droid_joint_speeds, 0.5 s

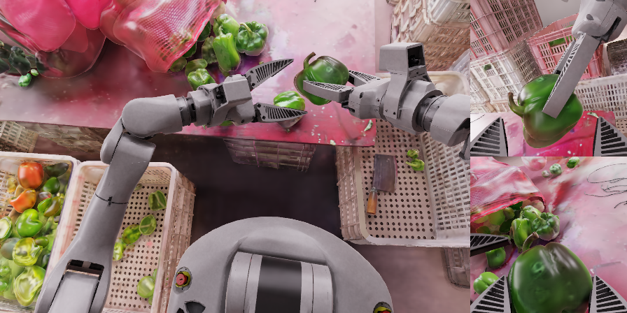R joints -20 -37 -16 -106 77 -69 -12, 641 -57 192, 57 58 -59, 51 -81 -30, 98. L joints 35 31 13 -102 -5 15 -55, 611 13 200, 46 -82 -34, -87 -35 -34, 108. Camera 269 19 772, 28 17 -94, 15 -98 -13

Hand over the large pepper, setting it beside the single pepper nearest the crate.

[0.00, 0.00, 0.00, 0.00, 0.00, 0.00, 0.00, 0.23, 0.03, 0.03, -0.05, -0.04, -0.03, 0.00, -0.02, 0.08]
